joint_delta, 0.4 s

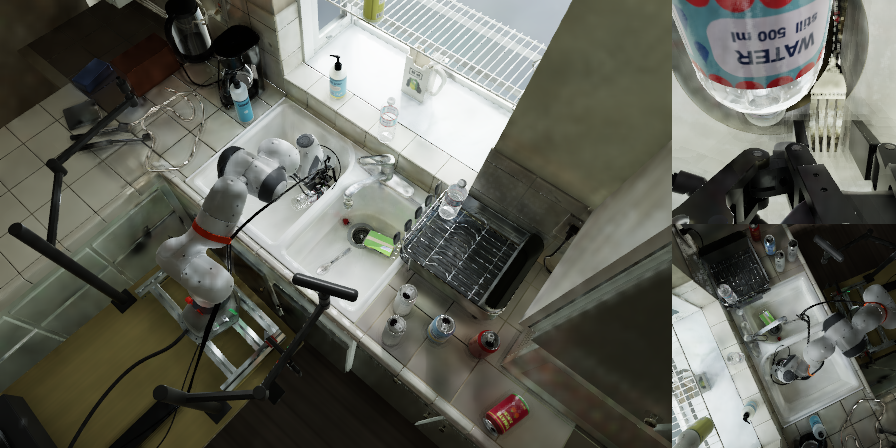R joints 9 53 3 -99 -21 163 33, 675 143 -236, 21 -1 -98, 7 100 0, 33. Camera -45 -611 1376, 33 31 -89, 68 -73 0

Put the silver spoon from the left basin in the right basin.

R505511495513500501499499
